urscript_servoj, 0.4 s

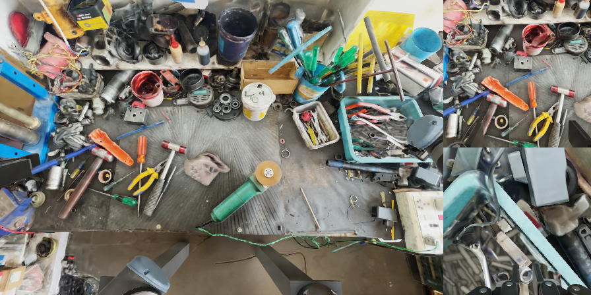R joints -111 -112 -102 -55 90 108, 502 -639 85, 1 0 -100, -77 63 -1, 17. L joints -44 -53 -111 -86 69 42, 376 362 428, 49 -1 -87, 0 -100 1, 88. Camera 294 -10 795, 28 1 -96, 2 -100 -1
servoj([-1.9357, -1.9632, -1.7787, -0.9606, 1.5758, 1.8865]) # right
rq_move(205) # right
servoj([-0.7698, -0.9196, -1.9348, -1.4929, 1.2040, 0.7270]) # left
rq_move(0) # left

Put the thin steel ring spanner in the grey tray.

servoj([-1.9174, -1.9564, -1.7876, -0.9521, 1.5778, 1.9313]) # right
rq_move(255) # right
